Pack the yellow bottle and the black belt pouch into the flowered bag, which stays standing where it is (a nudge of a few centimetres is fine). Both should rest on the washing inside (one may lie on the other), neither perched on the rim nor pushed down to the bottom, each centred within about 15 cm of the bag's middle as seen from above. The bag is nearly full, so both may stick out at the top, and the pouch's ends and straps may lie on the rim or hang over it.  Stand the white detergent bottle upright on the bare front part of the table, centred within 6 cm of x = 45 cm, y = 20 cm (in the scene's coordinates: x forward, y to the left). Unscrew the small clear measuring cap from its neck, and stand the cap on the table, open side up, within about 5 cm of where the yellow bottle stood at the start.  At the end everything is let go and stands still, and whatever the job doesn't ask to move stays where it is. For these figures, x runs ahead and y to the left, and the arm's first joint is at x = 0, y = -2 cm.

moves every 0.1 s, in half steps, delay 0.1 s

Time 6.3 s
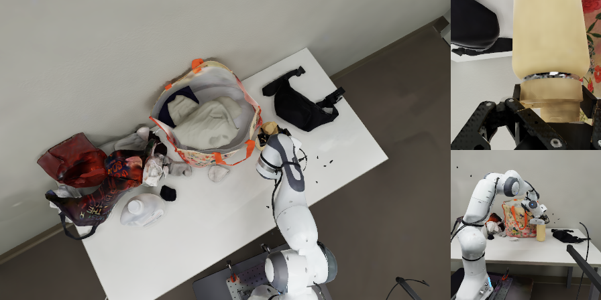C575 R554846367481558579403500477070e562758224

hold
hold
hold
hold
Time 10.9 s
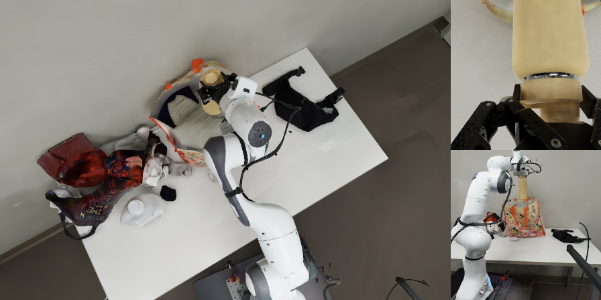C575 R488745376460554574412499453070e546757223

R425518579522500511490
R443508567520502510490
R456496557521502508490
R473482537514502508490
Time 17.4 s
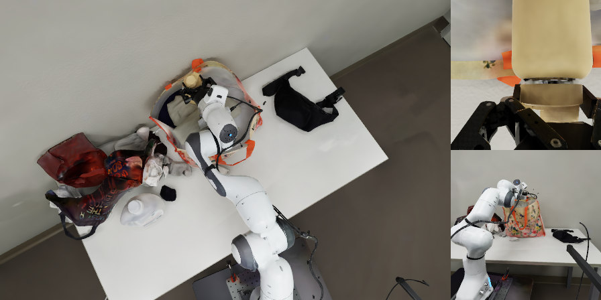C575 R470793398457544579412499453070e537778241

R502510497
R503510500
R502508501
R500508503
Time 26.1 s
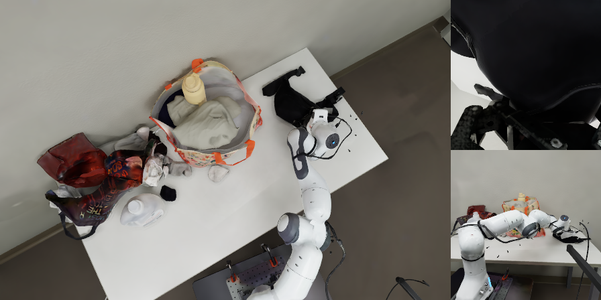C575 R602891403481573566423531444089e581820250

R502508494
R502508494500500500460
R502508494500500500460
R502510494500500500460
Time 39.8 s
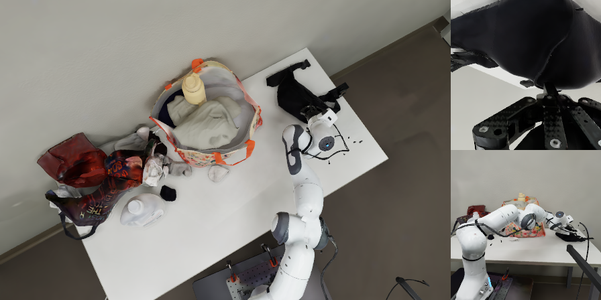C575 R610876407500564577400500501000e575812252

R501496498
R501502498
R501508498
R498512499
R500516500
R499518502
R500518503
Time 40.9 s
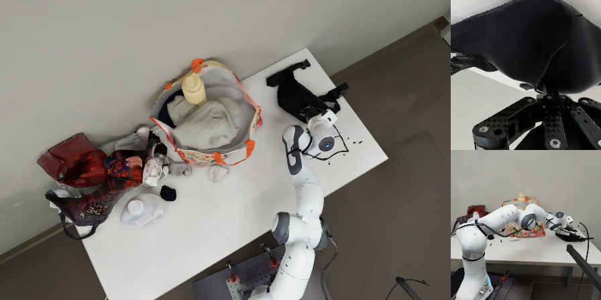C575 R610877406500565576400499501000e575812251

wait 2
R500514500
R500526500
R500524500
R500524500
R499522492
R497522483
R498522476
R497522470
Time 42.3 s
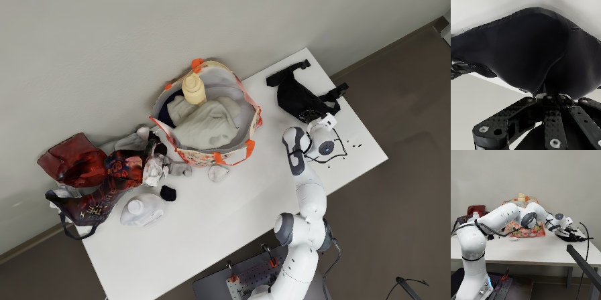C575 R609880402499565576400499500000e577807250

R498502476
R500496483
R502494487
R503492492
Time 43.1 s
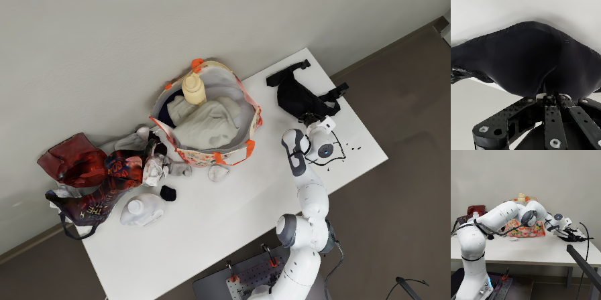C575 R609881399499565576400499500000e578804249

R503498500
hold
hold
hold
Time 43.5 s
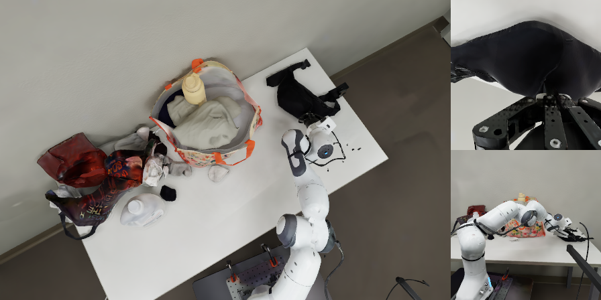C575 R609880399500565576400499501000e578803249

hold
R506478512508514499500
R512456524514526498500
R523458542520534497500
R532466561520538497500
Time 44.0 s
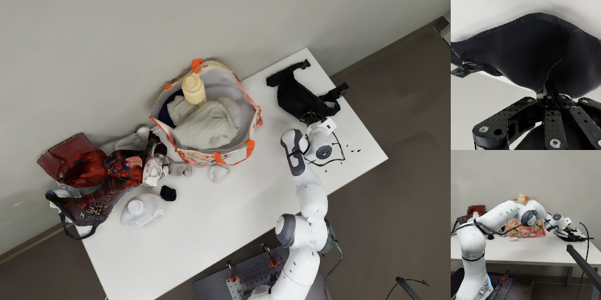C575 R612876400508561579400500510000e576805250

R535480571520532497500
R532494578520526497500
R506506566517514497500
R484512553511504498500
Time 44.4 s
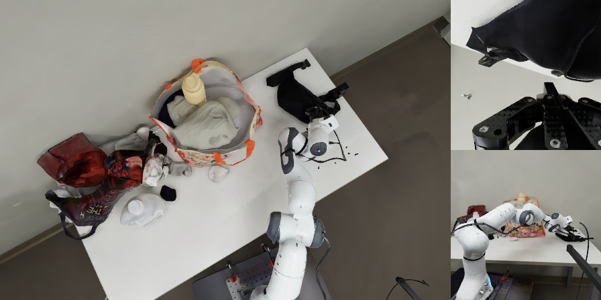C575 R622873406523556580404500527000e570813253

R467510541508498499500
R466504532506496499500
R468500526
R469502522
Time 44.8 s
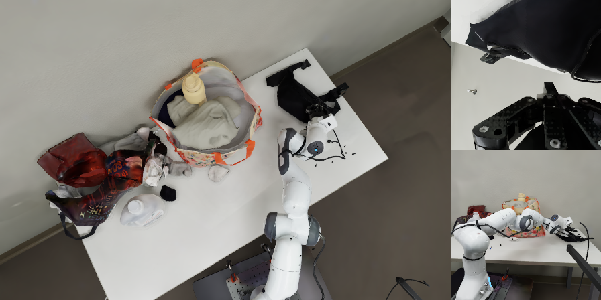C575 R621875408524554581404500528000e569823254

R473496520
R479486519
R487474518506496499500
R495468514
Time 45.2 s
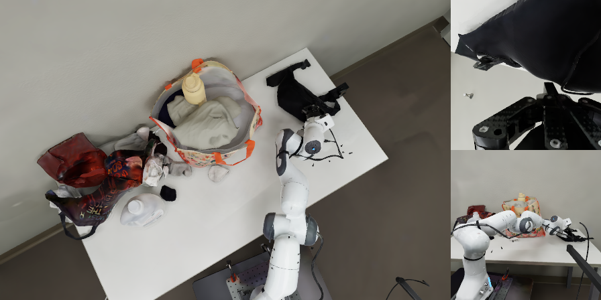C575 R618878410522554581404500527000e569827254

R501472508
R506482502
R507494498
R505502496
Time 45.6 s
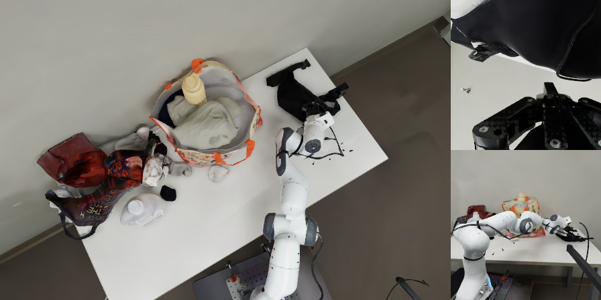C575 R618874411522552582403500526000e569828253

R500504497
R497502498
R496502499
hold
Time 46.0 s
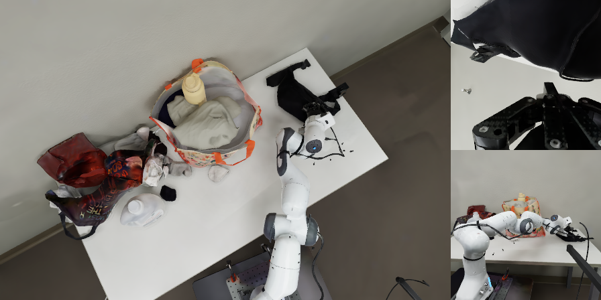C575 R618874411522553582404499526000e569828253

hold
hold
R500506497
R500512497
R500514497
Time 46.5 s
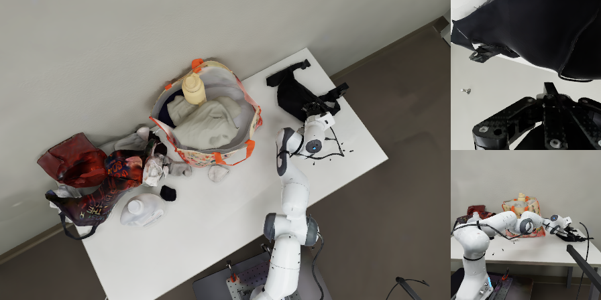C575 R618875411522553582403499526000e569828253

R501518498
R501522498
R500522500
R502522501
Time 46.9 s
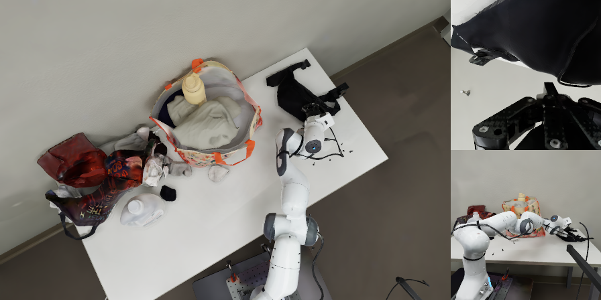C575 R617877410521554582403499526000e569828253

R502522501
R503516502
R502518501
R499522502
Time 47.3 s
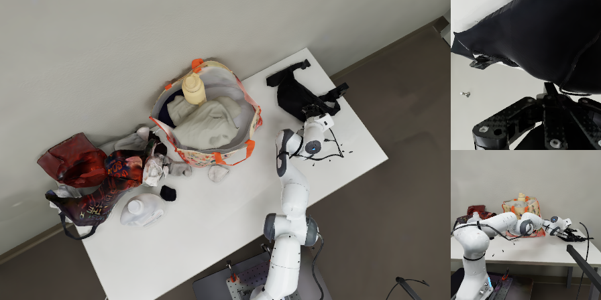C575 R618879410522554581403500526000e570830253

R496522502
R494524501
R494526501
R494522501
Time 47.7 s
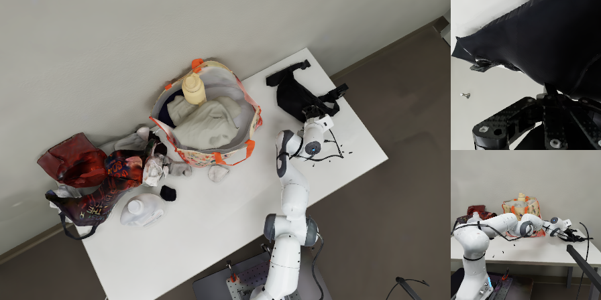C575 R618882410522554581403501525000e570832253

R494522501e502530494
R496522499
R496518499506504502500
R498518499506504502500
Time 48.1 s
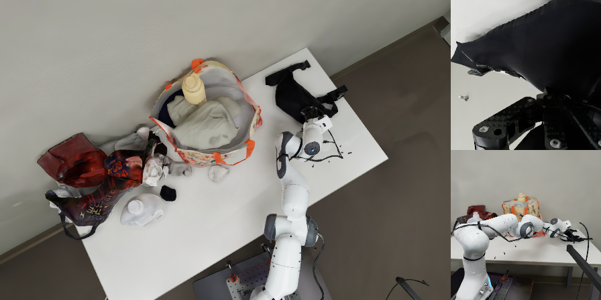C575 R618884409521555581403501525000e570833252

R497520498507504500500
R497520498506504502500
R495524496504504501500
R496528495
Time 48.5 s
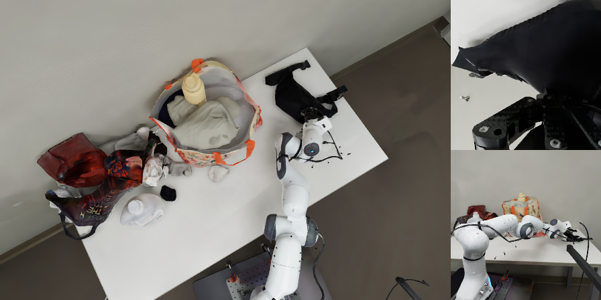C575 R618886409521555581403501525000e571834252

R496524495504502501500
R497522498507502500500
R498520496507502500500
R500518497506502499500
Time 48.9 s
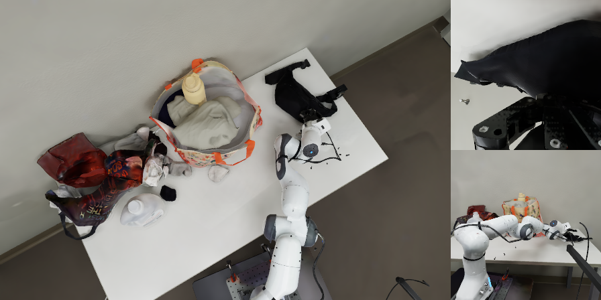C575 R617890408521555581403500525000e570836252

R501512498507502498500
R503504500507502498500
R503498502507502498500
R503498502507502498500
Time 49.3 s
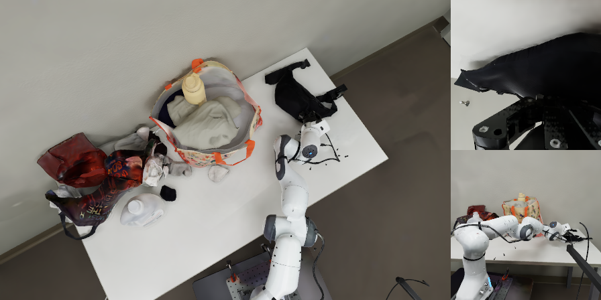C575 R617891408521556580403500526000e570837252

R503498502507502498500
R503498502507502498500
R503498502506502499500
hold
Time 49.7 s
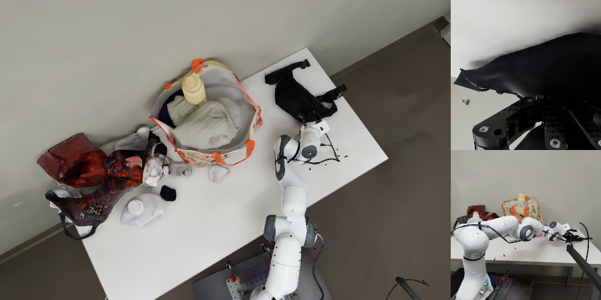C575 R617891408522554581403500526000e570838252

hold
hold
hold
hold
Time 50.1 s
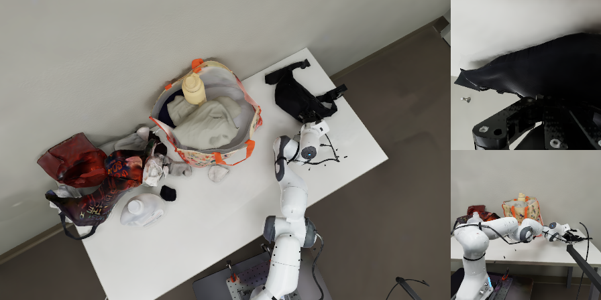C575 R617891408522553582404500526000e570840251

hold
hold
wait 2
R494502498500490500500
R490502497503480500500
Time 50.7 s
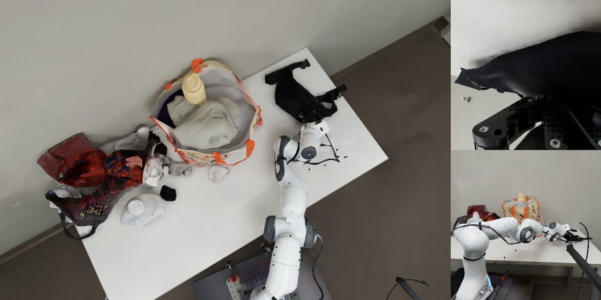C575 R617891408522553582403499526000e571840251

R484500498504472498500
R478498499502468497500
R468498499500466497500
R456498500500464497500
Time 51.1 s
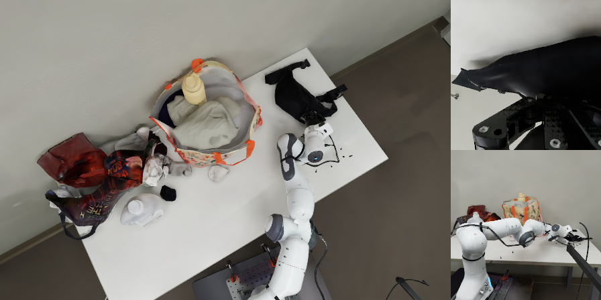C575 R618891407512549586401499514000e574838251

R440498498501462498500
R428498497501460498500
R419496492500462497500
R414496491498464499500
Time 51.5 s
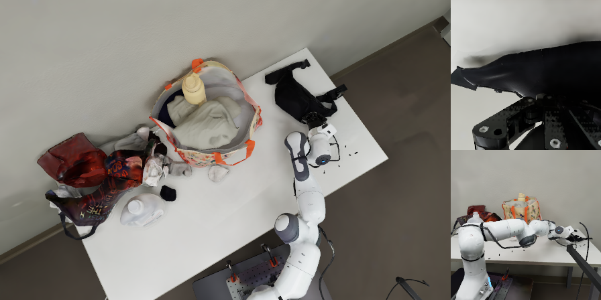C575 R616891407501547588400499502000e580834250

R414496491498468499500
R422496492498474499500
R426498490498476499500
R427500491498478499500
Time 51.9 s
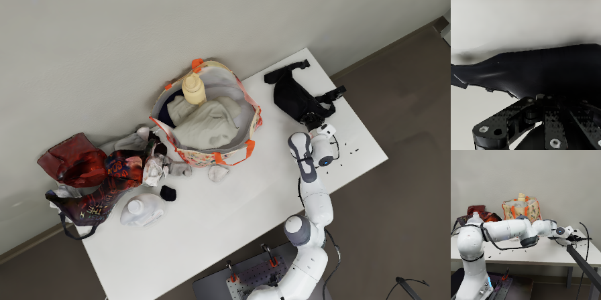C575 R612891406494546589400499494000e585830248

R430500490498478499500
R431500489497478498500
R431500489497478498500
R437498491497480498500
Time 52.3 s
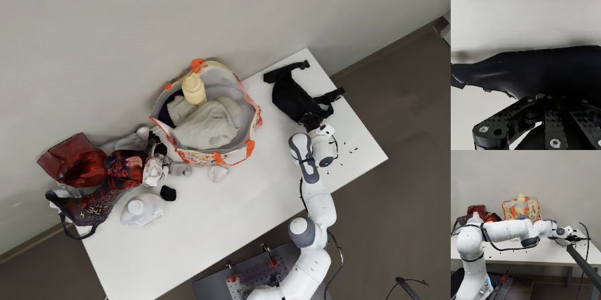C575 R609891405490546588401499489000e588829247

R442498492498482499500
R445498494497484500500
R449498495497486500500
R451498496497486498500
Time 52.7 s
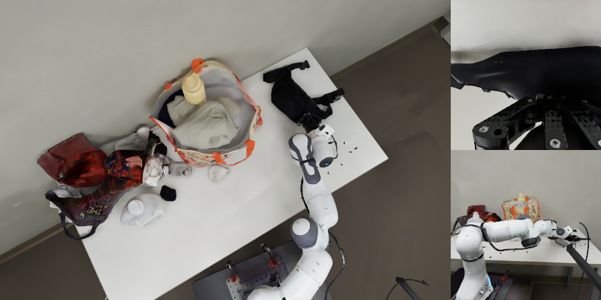C575 R608891405489546588401499488000e589828246

R451496496497486498500
R455498497498488499500
R465500497497490500500
R480500497
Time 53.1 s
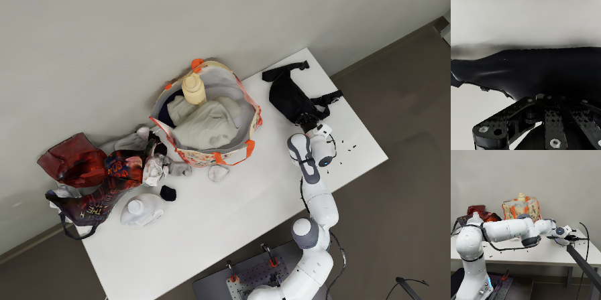C575 R603891405485547587401500483000e590827246

R492500497
hold
R504500501
R504498501
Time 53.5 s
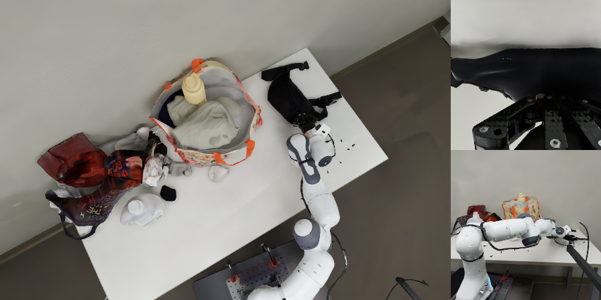C575 R601891404483547586402500481000e591826246

R505498504
R505498504
R505498504
R505498504
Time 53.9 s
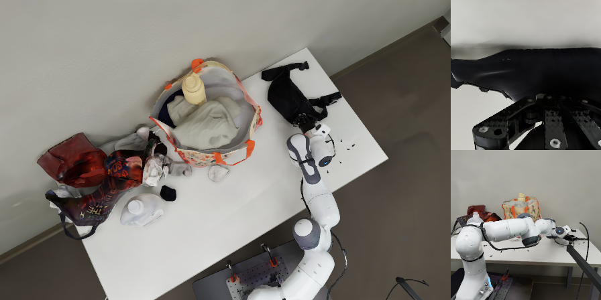C575 R601891404483547586402499481000e591826246

R505498504
R505498504
R503498502
R502498504
R502498504
R500498503
hold
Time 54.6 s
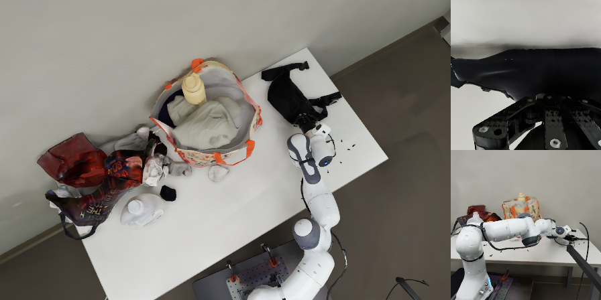C575 R602891404483547587402500481000e591826246

hold
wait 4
R493502510500496500500
R485502521500490500500
R471502516500488500500
